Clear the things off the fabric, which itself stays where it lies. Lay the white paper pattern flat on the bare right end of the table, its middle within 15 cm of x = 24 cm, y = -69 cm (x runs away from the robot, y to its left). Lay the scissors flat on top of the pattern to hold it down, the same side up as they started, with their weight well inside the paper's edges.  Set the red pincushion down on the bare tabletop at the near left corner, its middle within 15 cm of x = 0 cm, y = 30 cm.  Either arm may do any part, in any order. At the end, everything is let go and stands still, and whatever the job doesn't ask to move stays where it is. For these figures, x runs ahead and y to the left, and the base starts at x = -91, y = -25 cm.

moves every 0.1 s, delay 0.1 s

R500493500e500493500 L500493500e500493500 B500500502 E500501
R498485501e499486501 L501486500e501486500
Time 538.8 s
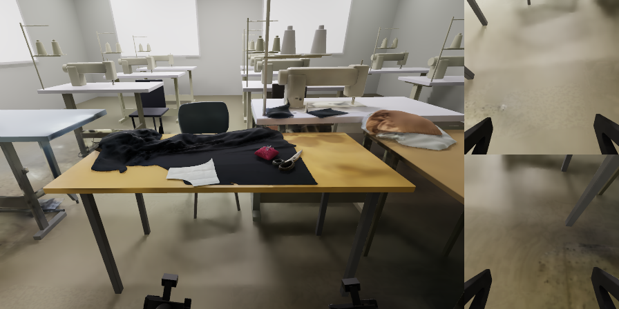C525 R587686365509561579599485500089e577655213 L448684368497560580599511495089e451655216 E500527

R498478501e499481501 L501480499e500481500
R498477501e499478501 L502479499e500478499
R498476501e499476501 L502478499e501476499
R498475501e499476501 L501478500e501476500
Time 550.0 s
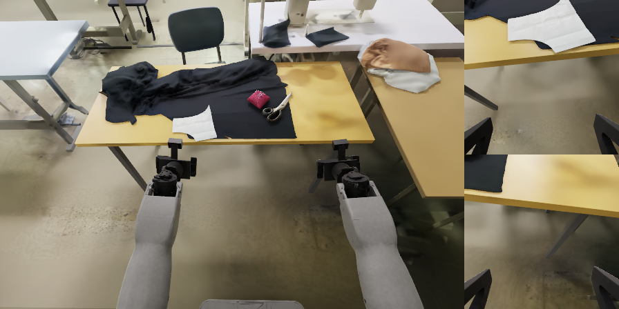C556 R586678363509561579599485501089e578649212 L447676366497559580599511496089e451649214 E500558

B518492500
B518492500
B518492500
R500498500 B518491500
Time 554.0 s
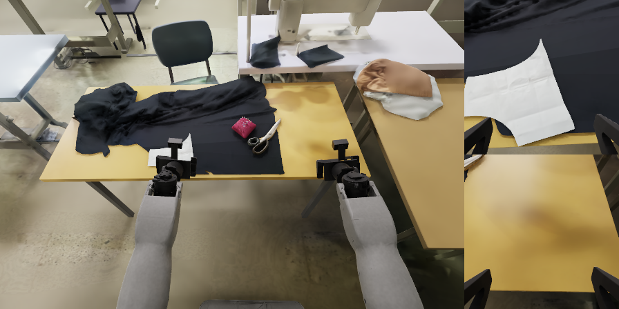C556 R586678363509561579599485501089e578649212 L447676366497559580599511496089e451649214 E500558

B518492500
B518492500
B519492500
B519492500
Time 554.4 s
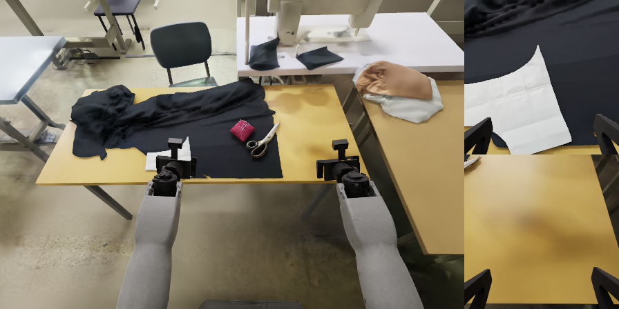C556 R586678363509561579599485501089e578649212 L447676366497559580599511496089e451649214 E500558

B519491500
B518491500
B518491500
B518492500
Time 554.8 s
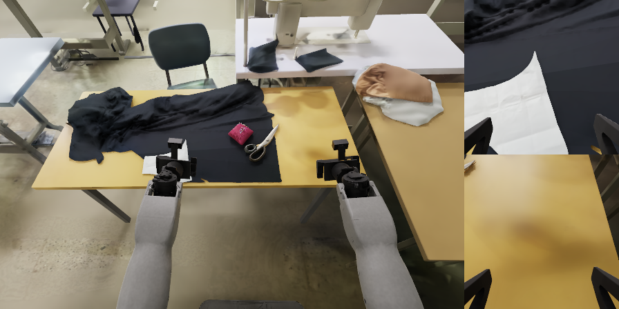C556 R586678363509561579599485501089e578649212 L447676366497559580599511496089e451649214 E500558

B518492500
B518492500
B519492500
B519492500
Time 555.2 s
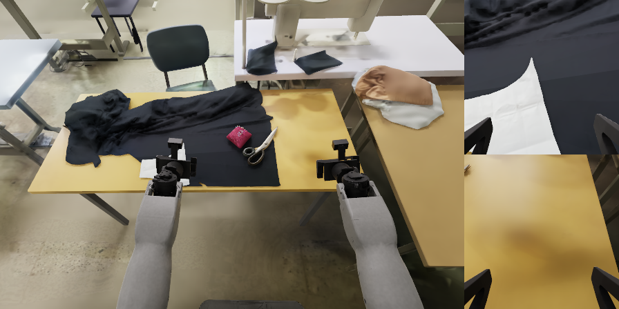C556 R586678363509561579599485501089e578649212 L447676366497559580599511496089e451649214 E500558

B519492500
B519492500
B518492500
B518491500
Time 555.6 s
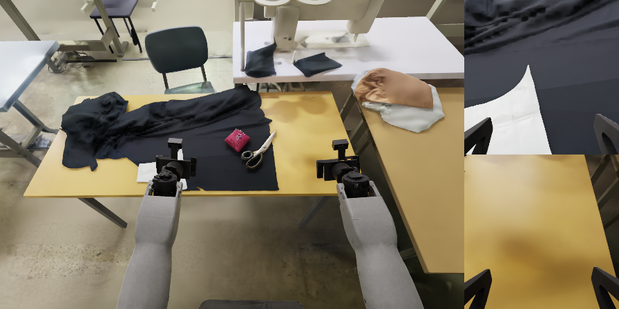C556 R586678363509561579599485501089e578649212 L447676366497559580599511496089e451649214 E500558

B518491500
B518491500
B518492500
B518492500
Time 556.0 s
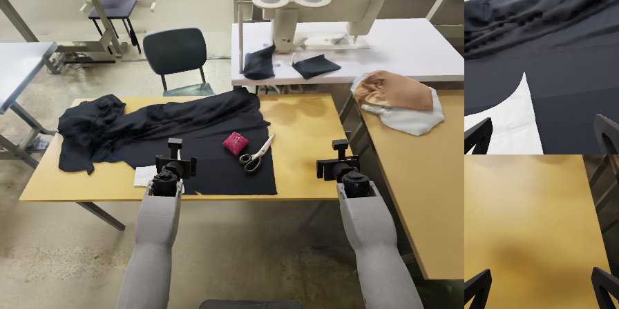C556 R586678363509561579599485501089e578649212 L447676366497559580599511496089e451649214 E500558

B518492500
B519492500
B519492500
B519492500
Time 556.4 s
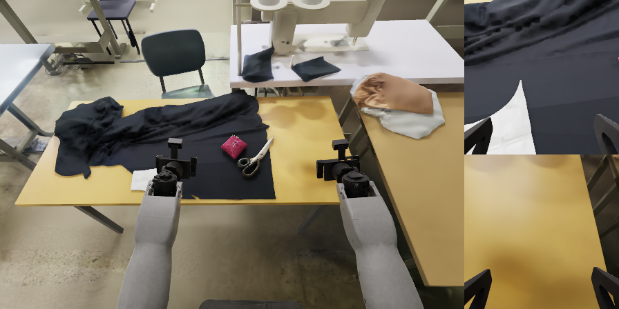C556 R586678363509561579599485501089e578649212 L447676366497559580599511496089e451649214 E500558

B519492500
B518491500
B518491500
B518491500
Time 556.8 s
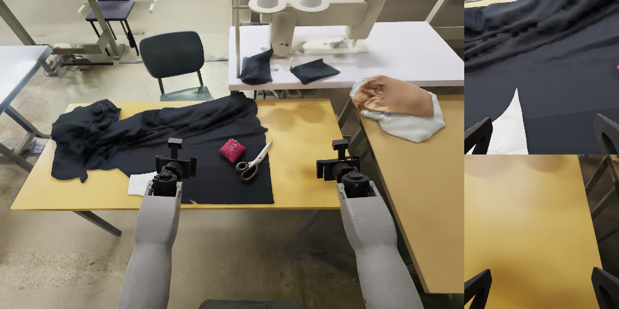C556 R586678363509561579599485501089e578649212 L447676366497559580599511496089e451649214 E500558

B518492500
B518492500
B519492500
B519492500
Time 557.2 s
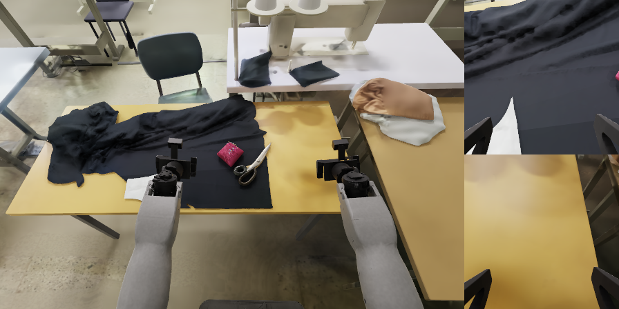C556 R586678363509561579599485501089e578649212 L447676366497559580599511496089e451649214 E500558

B519492500
B519492500
B518492500
B518492500
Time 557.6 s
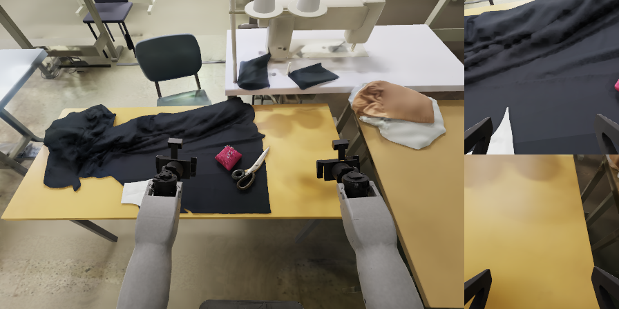C556 R586678363509561579599485501089e578649212 L447676366497559580599511496089e451649214 E500558

B518491500
B518491500
B518491500
B518492500
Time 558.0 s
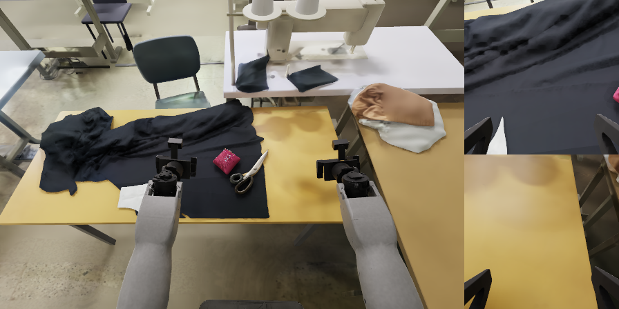C556 R586678363509561579599485501089e578649212 L447676366497559580599511496089e451649214 E500558

B519492500
B519492500
B519492500
B519492500
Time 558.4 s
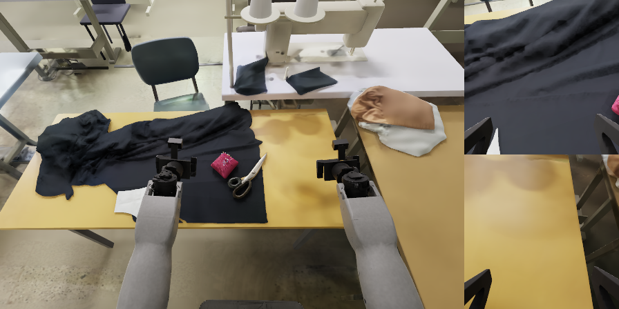C556 R586678363509561579599485501089e578649212 L447676366497559580599511496089e451649214 E500558

B518492500
B518492500
B518491500
B518491500
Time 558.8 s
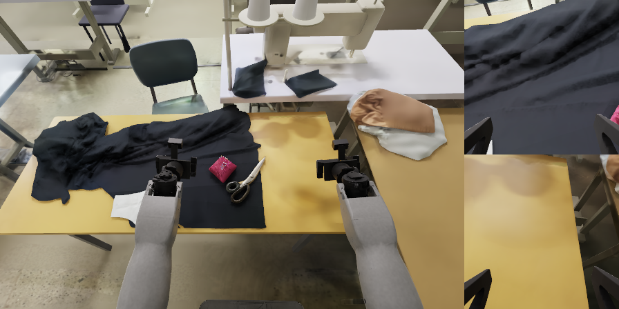C556 R586678363509561579599485501089e578649212 L447676366497559580599511496089e451649214 E500558

B518491500
B519492500
B519492500
B519492500
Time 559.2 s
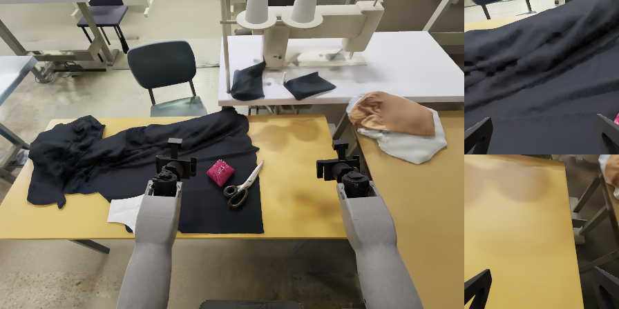C556 R586678363509561579599485501089e578649212 L447676366497559580599511496089e451649214 E500558

B518492500
B518492500
B518492500
B518492500
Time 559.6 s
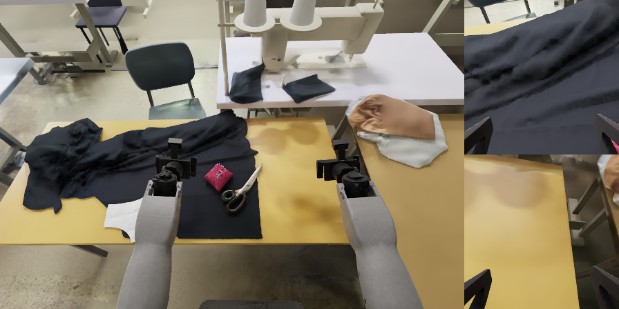C556 R586678363509561579599485501089e578649212 L447676366497559580599511496089e451649214 E500558

B519491500
B519491500
B519491500
B518492500
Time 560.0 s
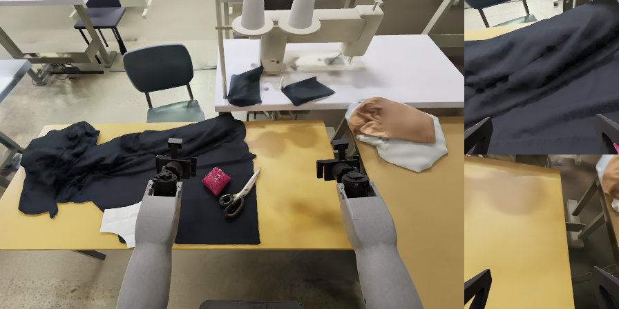C556 R586678363509561579599485501089e578649212 L447676366497559580599511496089e451649214 E500558

B518492500
B518492500
B518492500
B519492500
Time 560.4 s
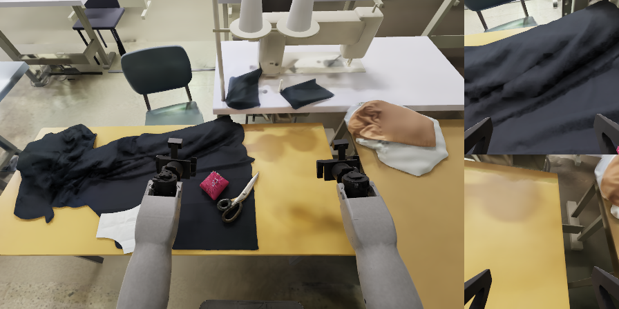C556 R586678363509561579599485501089e578649212 L447676366497559580599511496089e451649214 E500558

B514494500
B509495500
B505497500
hold
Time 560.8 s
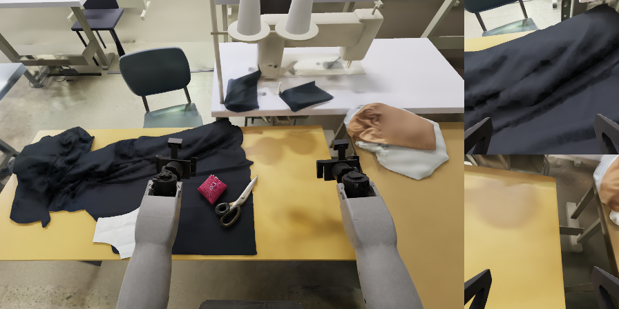C556 R586678363509561579599485501089e577649212 L447676366497559580599511496089e451649214 E500558

hold
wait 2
L504499496499503500500
L508499493497506499500
L517500483494513499500
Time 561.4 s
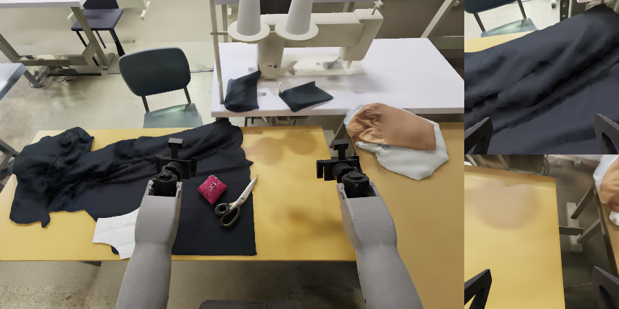C556 R586678363509561579599485501089e578649212 L449676366499560580599511493089e449648213 E500558

L523502474492519499500
L531504464489526500500
L533505458486529501500
L534510458486530502500e436480503
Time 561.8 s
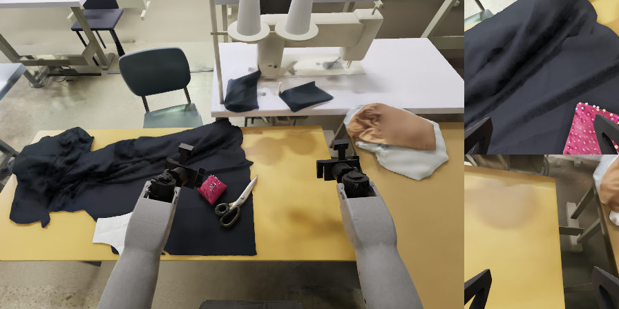C556 R586678363509561579599485501089e578649212 L461677355521569569593506465089e435646210 E500558

L535515458486530502500e440478510
L522525471490520502500e461484509
L507530487495510502500e482491507
L497524499
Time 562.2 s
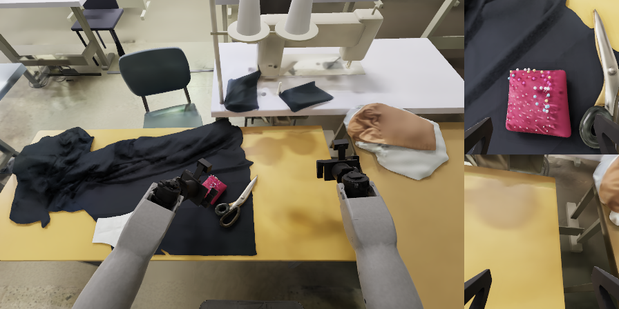C556 R587678363509561579599485501089e578649212 L473686341539579548578500437089e419641211 E500558

L498515501
L500504502
L502499502
L502497502
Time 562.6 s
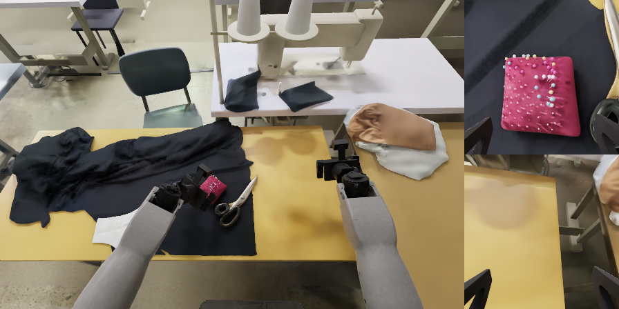C556 R587678363509561579599485501089e578649212 L472692341539579547577499436089e418641212 E500558

L501497502
L501497502
L500497502
L500497502
L500498501
hold
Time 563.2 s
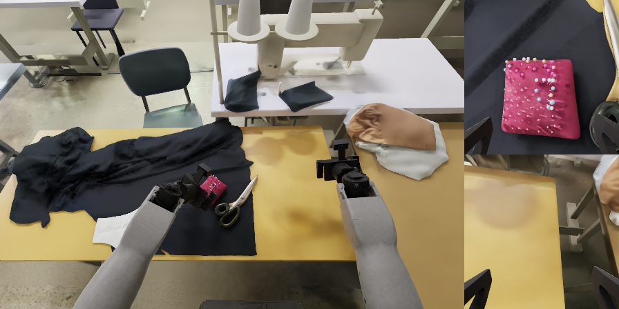C556 R587678363509561579599485501089e578649212 L472692341539579547577499436089e419641212 E500558

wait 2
L502501503
L504504507
L506509511500499500500
L508512513
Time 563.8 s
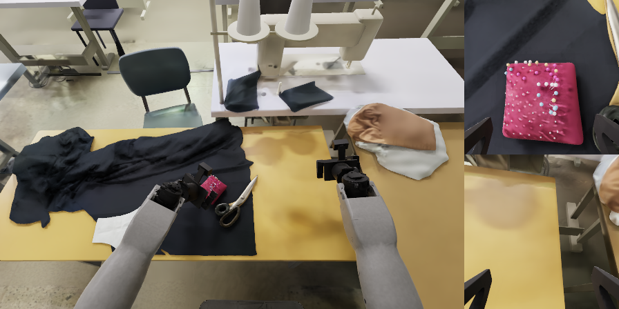C556 R587678363509561579599485501089e578649212 L472693343539579547578499437089e420641214 E500558

L509514512
L509514511
L506511509
L504508506
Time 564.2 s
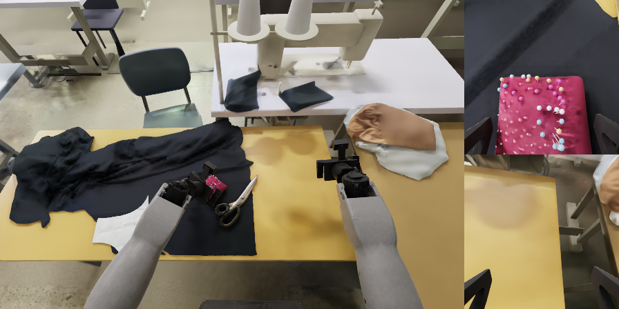C556 R587678363509561579599485501089e578649212 L476699348539579547578499437089e424643218 E500558

L502503503
hold
hold
hold
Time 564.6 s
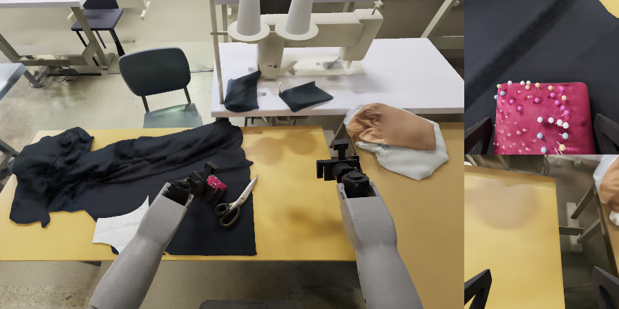C556 R587678363509561579599485501089e578649212 L477700349539579547578499437089e425643219 E500558

hold
R496499498499497500479 L500499500500500500460
R491499497499494500479 L500499500500500500460
R481499493497488500490 L500499500500500500460
R476498490496483499500 L500498500500500500460
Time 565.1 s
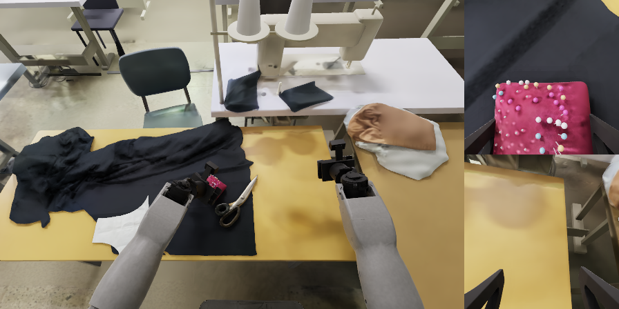C556 R581678363501562578599486510067e582648211 L477700348539579547578499437075e425643219 E500558

R468499486494476498500 L500492500500500500460
R463501483493472497500 L500487500
R460500482492470496500 L496474499
R460497484493469495500 L492464497
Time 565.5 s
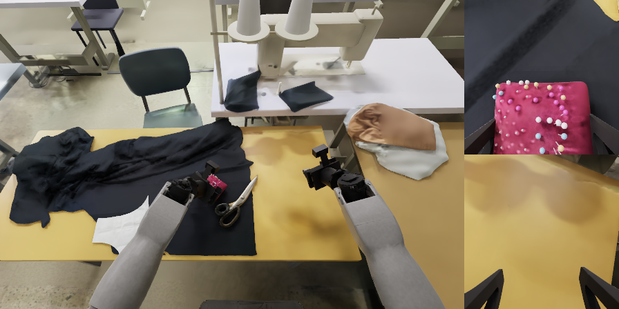C556 R565681356477569569590488542067e595645212 L477698348539579547578499437075e424643219 E500558

R460493487495469494500 L469470489500501500490
R462493488495469493500 L445479484500502500490
R463494489496470493500 L430495475499502501490
R462493492497471493500 L427504471498503502490
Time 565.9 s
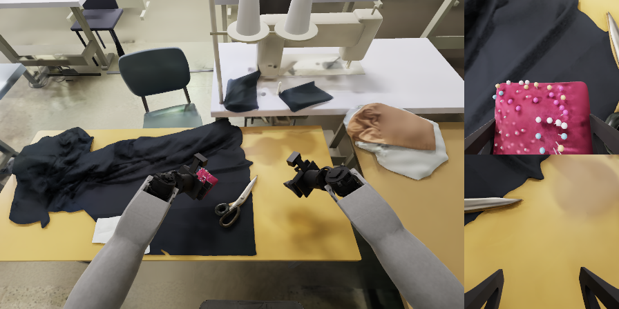C556 R545682347454577544561491579067e612639223 L465686347541578548576500435075e414638216 E500558

R462494492497471493500 L433505471498503501490
R458494491497470493500 L434502473499503500490
R455494490497468492500 L432502473499503501490
R452494489498466491500e487483556 L431503472498503501490
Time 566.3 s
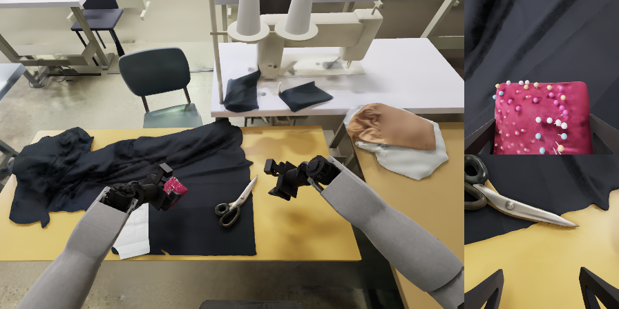C556 R526682339448584516521494598067e616632241 L436686337543578546573501432075e397628206 E500558

R448494488499464490500e479484557 L432503472498503501490
R444494488499463490500e471484558 L433502473498503501490
R438492486500462491500e461485559 L434502473498503501490
R436492486501462491500e454484557 L433502473499503500490
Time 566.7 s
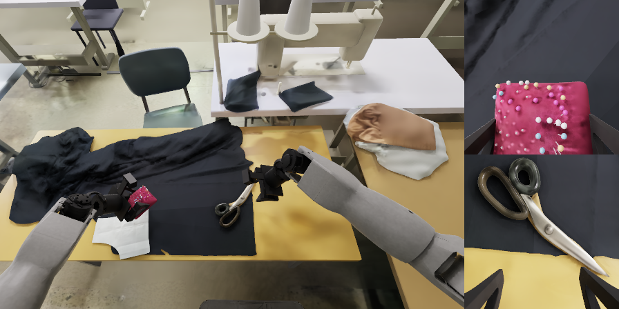C556 R511684333456589493479497598067e609628258 L409687328544578544570501428075e385617199 E500558

R441495488502464491500e451485550 L433502474
R445497490503468492500e450487543 L433502473498502501490
R460506496503480495500 L434501473498503501490
R477516500502490498500 L434499475498503500490
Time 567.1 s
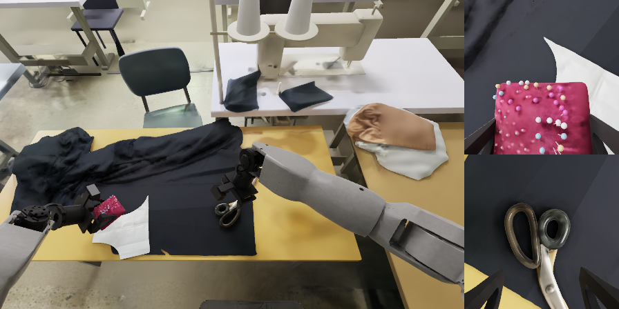C556 R490685327471594480441499580067e595625272 L384687319546579541567500425075e378609196 E500558

R493521501501496499500 L433498477499502500490
R505525501 L434499477499502500490
R502518500 L442501480
R500513499 L449502484500501500490
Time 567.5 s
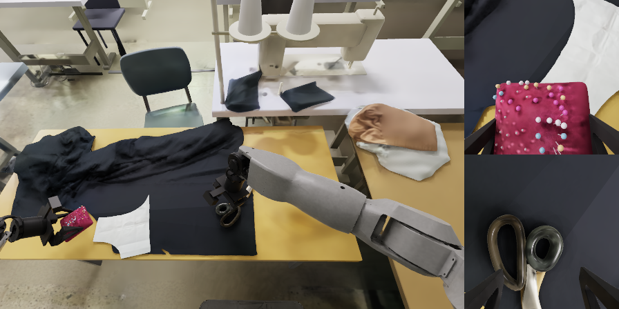C556 R490692328473594479438500579067e589625274 L361689311547579539564499423075e374604197 E500558

R500506499 L464510490
R498502497 L475516497501501500490
R498500498 L490518501
R498499499 L498516503
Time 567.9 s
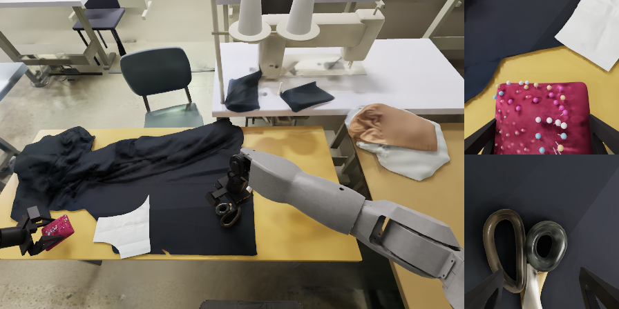C556 R490695328474594479439500579067e589625274 L347695306548579539563500422075e374604202 E500558

R498499499 L501511503
R498500498 L501508502
L499505501
L499505501
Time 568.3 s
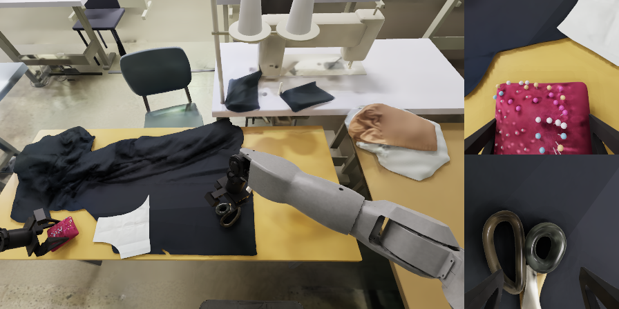C556 R490695328474594479438500579067e589625274 L347700307548579539563500422075e376607206 E500558

L500502501
hold
L500498500
L500497500
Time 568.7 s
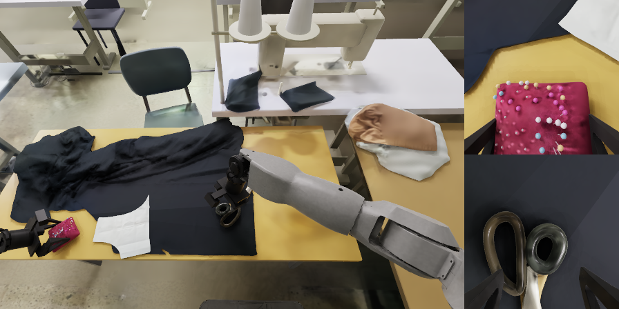C556 R490695328474594479438500579067e589626273 L347701307548579539563500422075e376608206 E500558

L500497500
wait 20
R499501499 L500499500500500500516
R498503498 L500499500500500500516
R498503498 L500499500500500500514
R498503497499501500500
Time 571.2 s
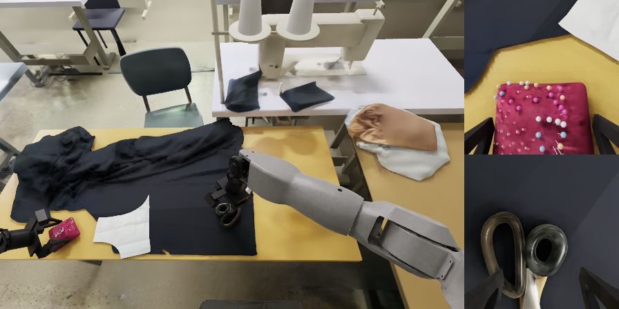C556 R490696328474594479438500579067e588626273 L347701307548579539563500422087e376608206 E500558

R497504498
R497504498
R498504499
R499505499
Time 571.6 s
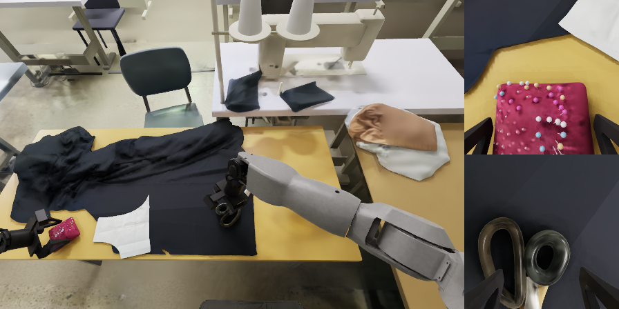C556 R489698327473594479439501579067e587627273 L347701307548579539563500422088e376608206 E500558

R500504499
R500505499
R499505500
R499504500
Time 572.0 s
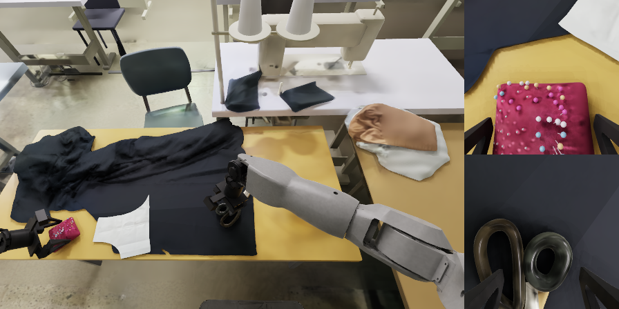C556 R488701327473594479439501579067e586627272 L347701307548579539563500422088e376608206 E500558

R499504499
R500504499
R500504500
R500504500
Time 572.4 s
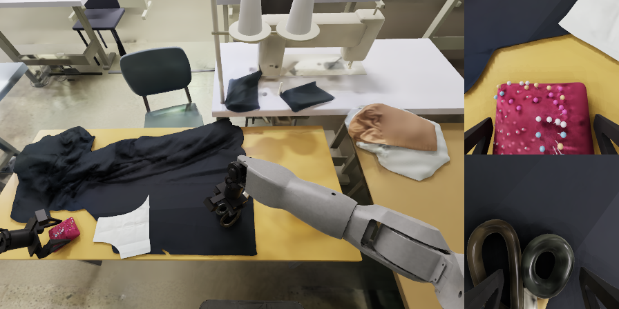C556 R488703327473594479439501579067e585628272 L347701307548579539563500422088e376608206 E500558

R500503500
R500502500
R500503500
R500504500
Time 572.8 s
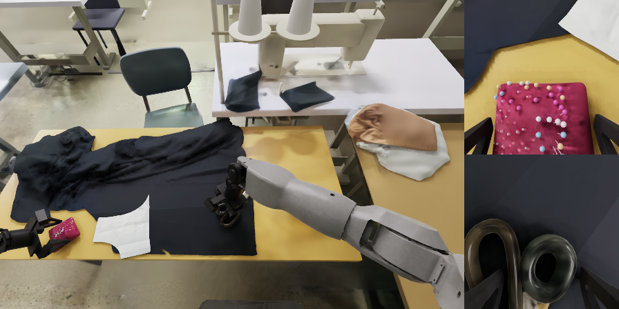C556 R488704327473594479439501579067e585628272 L347701307548579539563500422088e376608206 E500558

R500500500 L500500500
hold
hold
hold
R500501500500500500460 L500493500
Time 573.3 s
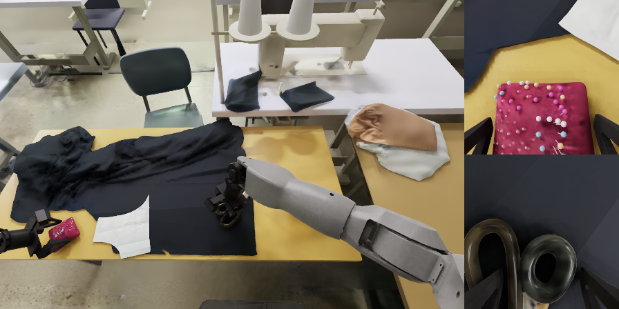C556 R488704327473594478439501579068e584628272 L347701307548579539563500422088e376608206 E500558

R500500500500500500460 L500486500
R499500502501500501460 L502472499
R500500502501500500460 L501458499499501501500
R500494502501501500460 L523461506497511504500
